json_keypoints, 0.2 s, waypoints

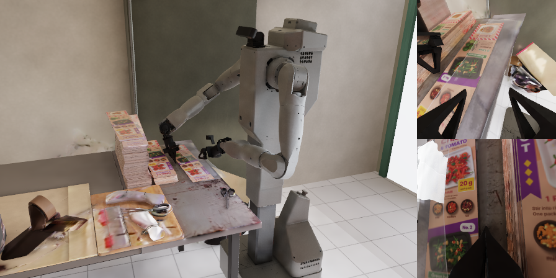R 460 -263 21, -15 52 -84, 98 -4 -20, 0. L 278 -250 35, 40 -72 -57, -91 -36 -19, 79. Camera 981 1690 899, -33 -88 -34, -94 35 0
{"right": {"points": [477.7, -326.0, 121.7, 450.2, -262.7, 23.1, 469.8, -263.4, 19.1]}, "left": {"points": [230.1, -164.2, 103.2, 233.0, -268.3, 25.6, 323.8, -232.7, 44.7]}}

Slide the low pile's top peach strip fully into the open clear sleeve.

{"right": {"points": [476.2, -324.6, 118.3, 448.9, -261.0, 19.8, 468.5, -261.8, 15.9]}, "left": {"points": [228.0, -170.1, 101.1, 232.5, -273.8, 22.9, 323.0, -236.7, 42.6]}}
